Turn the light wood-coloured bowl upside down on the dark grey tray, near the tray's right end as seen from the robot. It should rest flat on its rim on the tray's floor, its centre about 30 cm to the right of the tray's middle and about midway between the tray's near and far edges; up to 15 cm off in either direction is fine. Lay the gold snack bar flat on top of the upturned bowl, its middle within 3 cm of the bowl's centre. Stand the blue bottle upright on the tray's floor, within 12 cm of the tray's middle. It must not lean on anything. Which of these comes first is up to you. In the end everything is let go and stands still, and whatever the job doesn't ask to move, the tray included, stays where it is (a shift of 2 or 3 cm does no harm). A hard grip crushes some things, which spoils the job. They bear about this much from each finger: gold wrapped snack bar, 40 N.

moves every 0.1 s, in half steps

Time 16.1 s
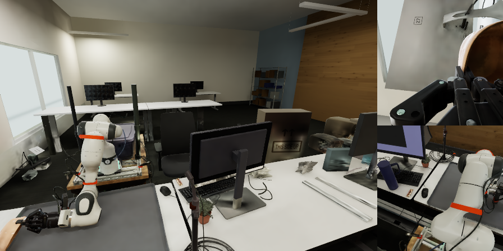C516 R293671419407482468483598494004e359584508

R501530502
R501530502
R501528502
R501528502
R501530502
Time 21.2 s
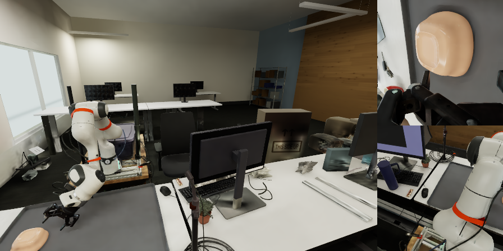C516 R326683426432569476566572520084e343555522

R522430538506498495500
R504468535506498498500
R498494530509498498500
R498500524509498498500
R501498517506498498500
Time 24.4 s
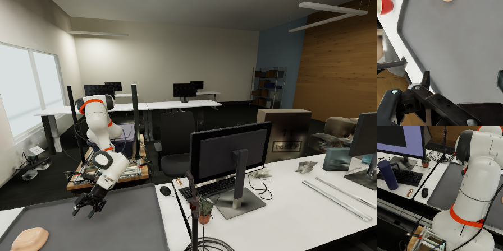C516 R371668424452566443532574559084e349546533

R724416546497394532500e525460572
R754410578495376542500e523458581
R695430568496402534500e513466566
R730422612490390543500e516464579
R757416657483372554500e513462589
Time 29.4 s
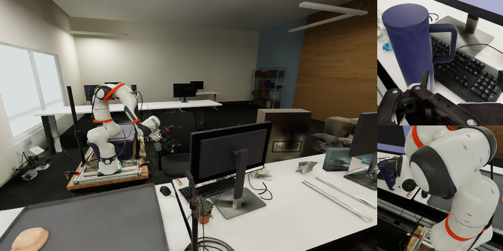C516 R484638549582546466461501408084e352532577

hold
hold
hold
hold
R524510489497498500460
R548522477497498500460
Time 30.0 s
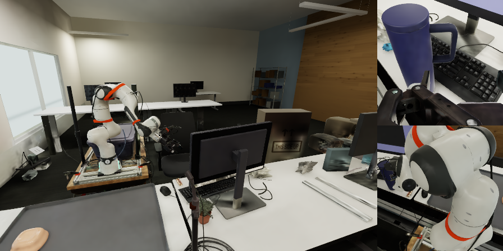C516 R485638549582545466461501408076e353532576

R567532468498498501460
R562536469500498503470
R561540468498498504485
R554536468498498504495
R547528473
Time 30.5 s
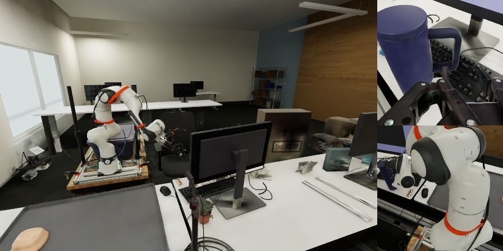C516 R494643545582546466461502408039e361535569

R540520476
R532514480494496502500
R525512483494496502500
R520510484494496502500
R519508485
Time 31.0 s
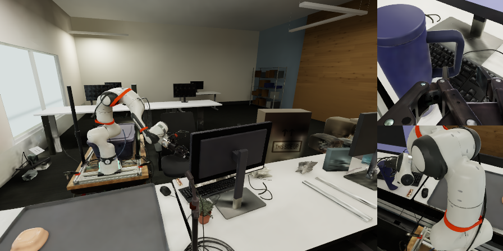C516 R500646542583546467462503408039e367539564

R517508486
R517510486
R511508489
R507506489
R504504492
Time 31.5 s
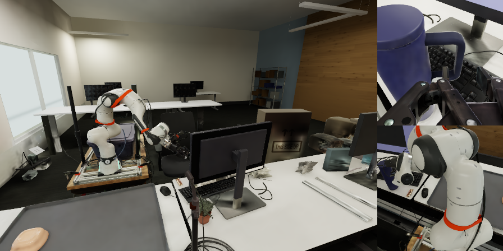C516 R503647541583546468462503407039e369540562

R502502493
R501500494
R499500496
hold
hold
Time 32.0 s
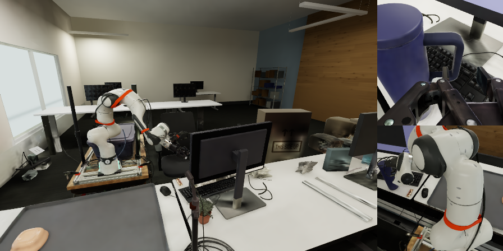C516 R503647540583546467463500407039e369540562

hold
hold
R528512491e524518482
R579538471e564554452
R600556460e583574438
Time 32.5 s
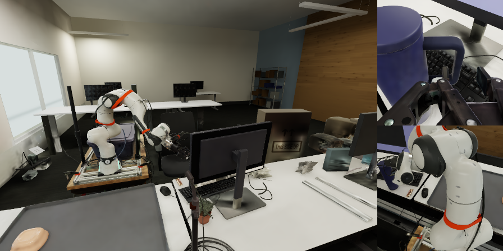C516 R507647538583545467464499407039e372542560

R587556465e575568444
R558550480
R532530495
R515504506
R506488508
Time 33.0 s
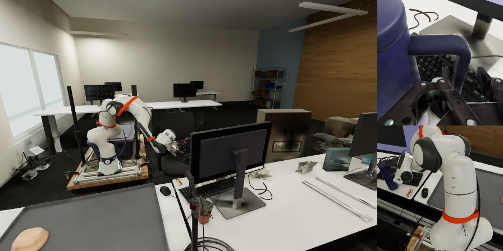C516 R516656534582547467463500407039e381551553

R503482510
R500486510
R497490505
R493492501
R490494497
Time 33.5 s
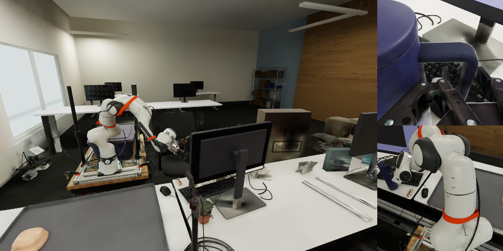C516 R517654535583546468464500407039e381551554

R490498497
R490502497
R490504500
R491504502
R494502502
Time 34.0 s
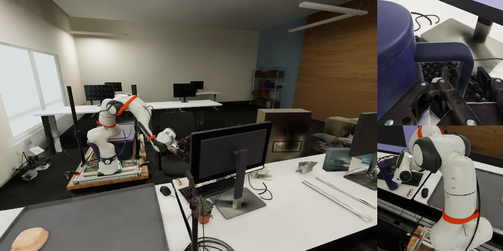C516 R516654535583546467463500407039e380550554

hold
hold
hold
hold
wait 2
R500502500502498499462
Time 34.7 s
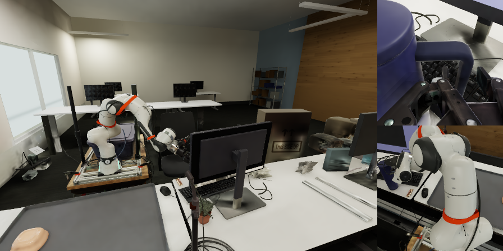C516 R516654535582546467463500407039e380550554

R501502502502498499462
R500502500502498499462
R500502500502498499477
R502500499502498499487
R502500499502498499487
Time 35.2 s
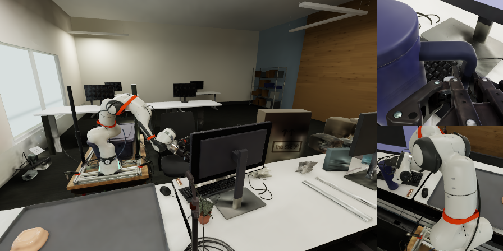C516 R516654535583546467463500407013e380550554

R502500499502500499487
hold
hold
hold
hold
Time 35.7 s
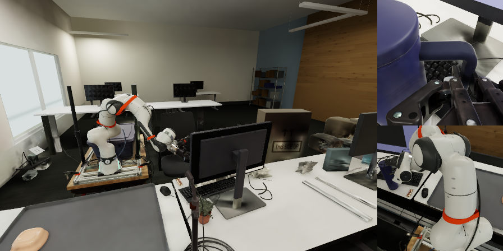C516 R516654535583546468463500407013e380550554

hold
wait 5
R501458502
R500418503
R479384506
R458356508
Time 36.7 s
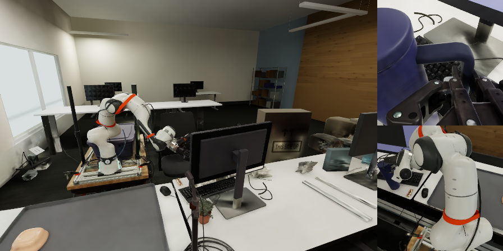C516 R515649536583548470464502407014e377547556

R447366506495502497490
R441390506493502498490
R442422507495504497490
R451446505498506497490
R462456504499506496490
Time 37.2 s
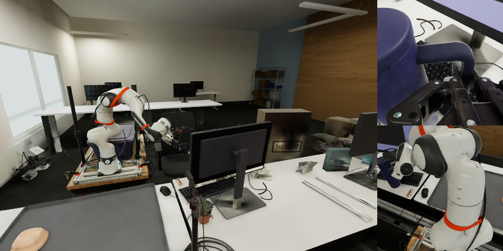C516 R506637538583548470466500406014e368540562

R472458504499506496490
R478454502499506493490
R480450500499506493490
R480446500499506493490
R483446501499506493490
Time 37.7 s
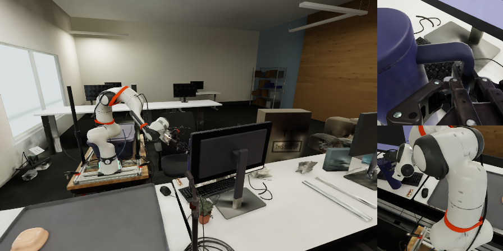C516 R503637538582549470466499406014e365538564

R487448500499504493490
R492450499499504493490
R496452498499504493490
R498454497499504493490
R499456498499504493490
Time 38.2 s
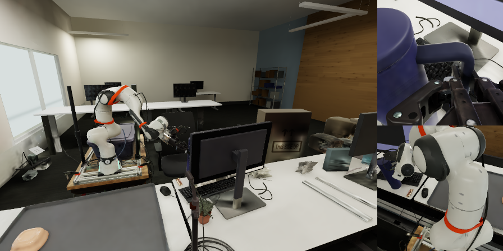C516 R502635539582548469465500406014e363537565

R499460498499504493490
R497470500499504496490
R497484500
hold
R500506500
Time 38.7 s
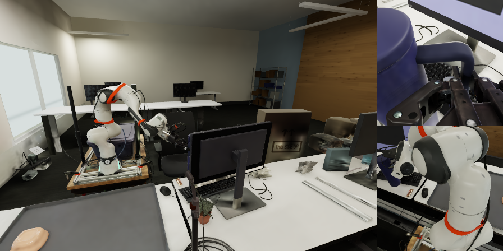C516 R501629538583545468463500407014e361535568

R503510500
R504508499
R506506498
R508504497
R508504497
R502506483500502500490e505504493
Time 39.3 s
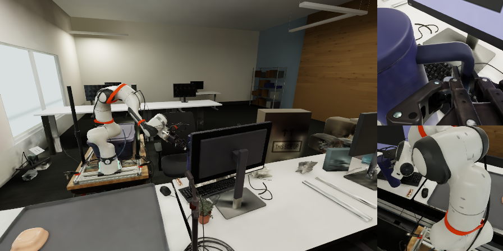C516 R500630539583546467463501407014e360535568

R487510447500510500490e501502489
R461516391502522499490e492500483
R423524327503538498490e482498476
R377532268506554498490e469496473
R395526320506544498490e474494480
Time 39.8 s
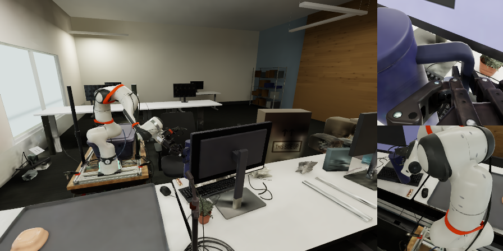C516 R490633513575546453447500415014e358535564

R360526305506552495490e466492486
R322524294505560493490e457488493
R356514348504548492490e463488501
R305516325502558493490e455486507
R255516316501568492490e450484514
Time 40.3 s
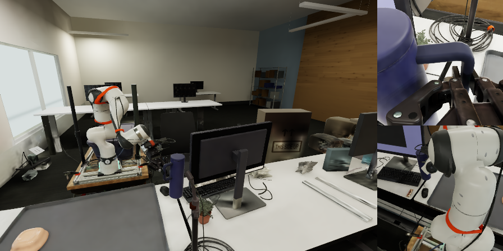C516 R460640475555548432421503438014e353535559

R305504368501554492490e458484520
R255508362499562493490e456484524
R221510373498570491490e454484529
R284502412498554491490e465486530
R246508422497560492490e465486533
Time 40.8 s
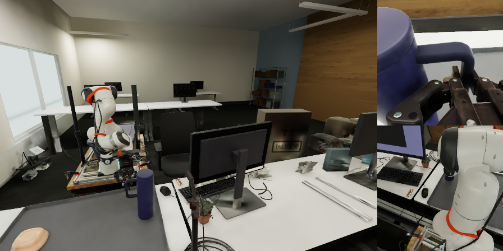C516 R414646447524548416403504475014e345534558

R228508438497564492490e467486536
R294500463495548494490e477488536
R276500477493550495490e478488537
R280498491493550495490e481488538
R280498501492552493490e485488539
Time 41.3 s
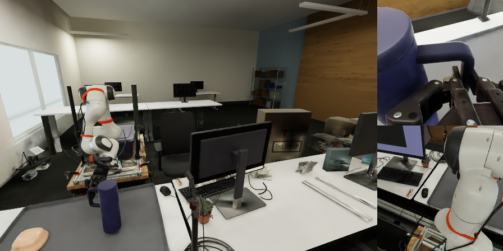C516 R375650437497548412400505506014e340533559

R303496511493546495490e490490539
R362490519495532497490e496492536
R431484519493518498490e503492533
R482480516492506496490
R507478512492500496490
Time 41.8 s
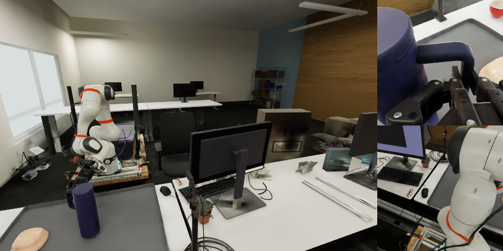C516 R347652438479548415404505527014e338532560

R511478511492500496490
R506478511493500498490
R503478510493500498490
R500480510493500498490
R498484507
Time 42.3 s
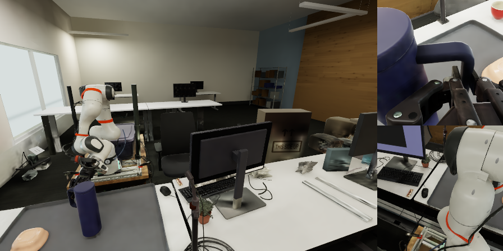C516 R349650439479546414404507527014e338532562

R498490504
R497496500
R500502497
R502504493
R503506495
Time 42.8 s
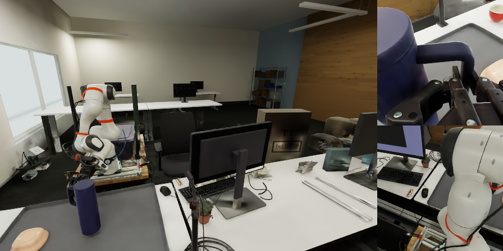C516 R348649440479545413404507527014e339531565

R503506495
R503506495
R503512495
R505518493
R504524492
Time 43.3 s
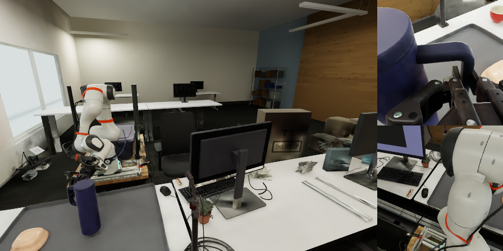C516 R348649439480544413404507526014e339531565

R505530491
R507536492504500499490
R507538492
R507534492
R505532491
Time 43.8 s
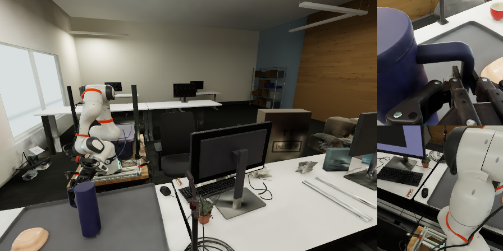C516 R348652439479545413404507526014e338532562

R507530489
R507528489
R507528489
R508530491
R508528491
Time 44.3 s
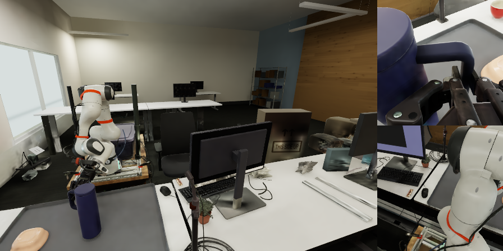C516 R348655439479545413404507526014e338532559

R508530491
R508532491
R508530491
R508532491
R509536493
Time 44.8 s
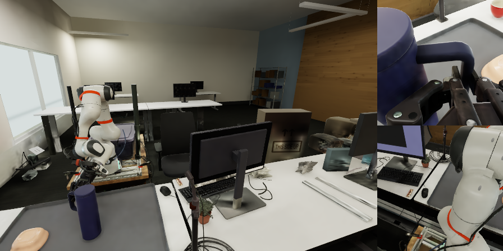C516 R348656439479544413404507526014e337533557

R509538493
R511542494
R510548497
R500500500500500500490
R500500500
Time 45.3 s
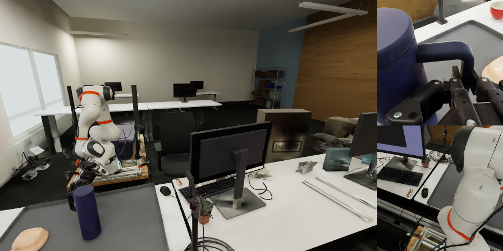C516 R347656438479543412404508527014e337533557

hold
hold
R501500502500500500525
R501500502500500500525
R501500502500500500525
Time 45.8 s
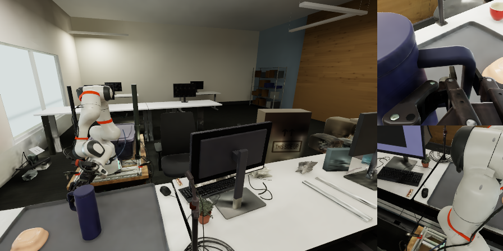C516 R347655438479542412404508527028e337533557

R501506504503498500516
R502514509
R501520512506498501500
R501520512
R500518510
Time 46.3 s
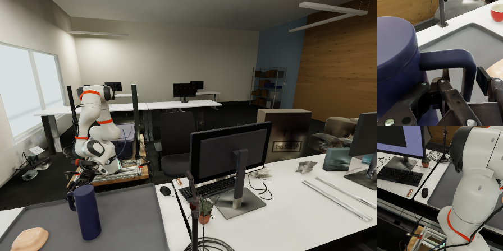C516 R347655438479542412404508527038e337533558

R499514506
R500510503
R500508500
R499506498
R500504497
R500504497
R500504497
R500504497
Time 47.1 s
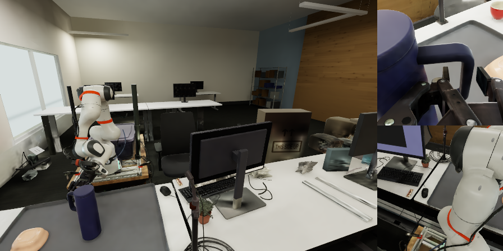C516 R347656439479543412404508526038e337533557

R507490522
R514476550
R516468563
R516438586501502502500
R518412600501504502500
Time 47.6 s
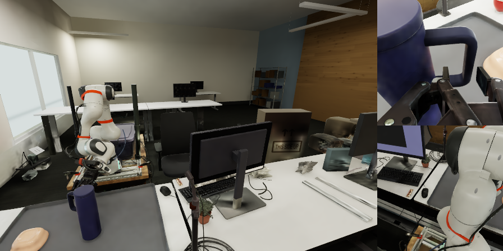C516 R351657445482548414404508525038e339532563

R519378589514504502500
R518354572526502500500
R516338540533500500500
R508336514536498497500
R508344494540498496500e450508615
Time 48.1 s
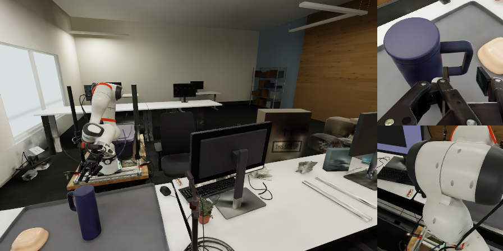C516 R357637454481562424404505527038e345531588

R516350488551496493500e401504578
R529346485563494489500e376498543
R540338486574492488500e374494514
R542366498569490487500e392496505
R546398510560486486500e415498498
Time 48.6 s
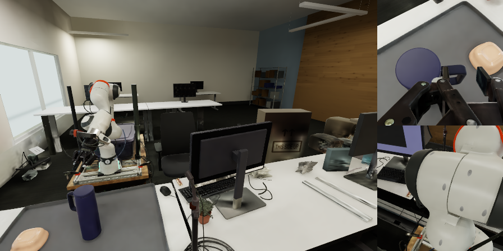C516 R357618449478574436405499531038e336531594

R546436520549484485500e439498494
R539466520531486488500
R520486515515494493500
R507500512509498498500
R503500510506500498500
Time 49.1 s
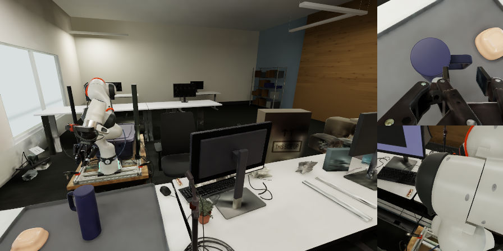C516 R361612450486584447403500525038e330530593

R505500509506500498500
R505498509506500498500
R503498508
R504494505
R504492502
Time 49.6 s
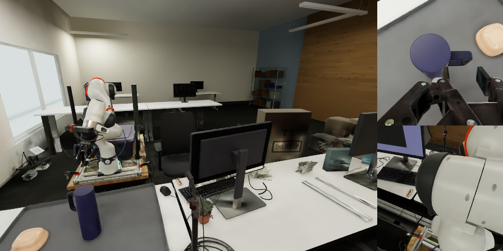C516 R362612451487585449403500525038e330530593

R503494500
R501496502
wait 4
R510504500500498500500e502500496
R547522499504494502500e510496477
R602548501508486504500e524494446
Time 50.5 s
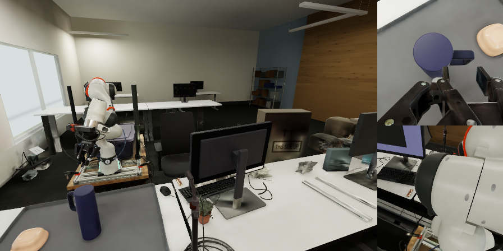C516 R365612452487585449403499523038e331530591

R669586508515478506500e540492408
R734626520521470507500e565494368
R687608509518480504500e557496382
R717632528522478503500e577506361
R746656562525474503500e595522352
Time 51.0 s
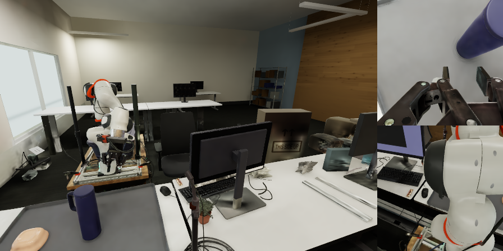C516 R400629460492590457400493504038e339530578

R696624553520480502500e579520383
R731652601524476502500e598536375
R748674649530472502500e618554375
R691636618523480500500e595546403
R705656665528476501500e612564403
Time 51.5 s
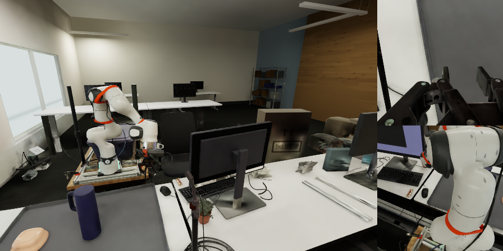C516 R442656486498596472402493483038e355536560

R699664703531476501500e622580410
R647626656524484502500e597566432
R647634692527484502500e606578438
R630628703527484502500e606586448
R596596649520490500500e579568461
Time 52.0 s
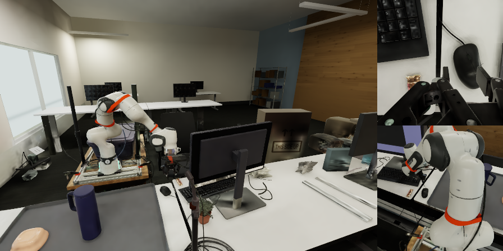C516 R467676520500599488405496468038e371545550

R583594656521492501500e578572467
R566580634517494502500e567566473
R552564606513496500500e554556478
R535546564507500499500e538542483
R521530524
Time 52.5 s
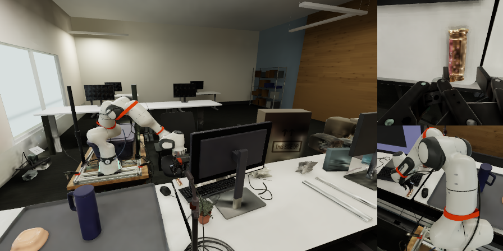C516 R479688547500600501408500460038e382554547

R512518496
R510514490497506500500
R505514491497506500500
R505514493
R502514496
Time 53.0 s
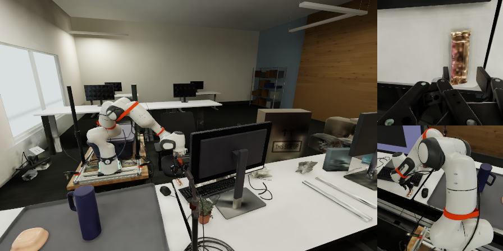C516 R480690547500600500408500462038e383556547

R502510499
R502504499
hold
R501496502
R500496503
